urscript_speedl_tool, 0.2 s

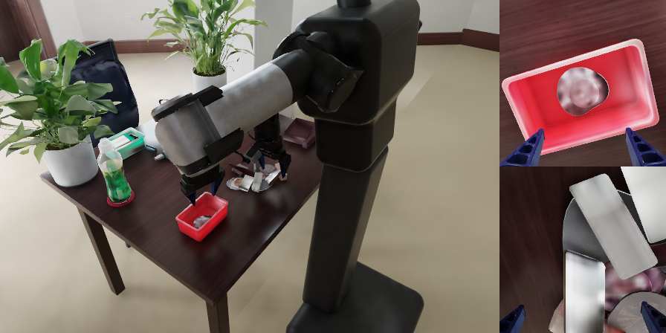R 78 801 993, 10 99 -9, -71 14 69, 91. L -139 732 784, -11 98 13, 77 0 63, 66. Camera 843, 0 62 79, 100 0 0

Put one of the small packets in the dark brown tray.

speedl(in_tool([-0.003, 0.007, 0.027, 0.00, 0.00, 0.00]), a=5) # right
rq_move(132) # right
speedl(in_tool([0.000, 0.000, 0.000, 0.00, 0.00, 0.00]), a=5) # left
rq_move(91) # left
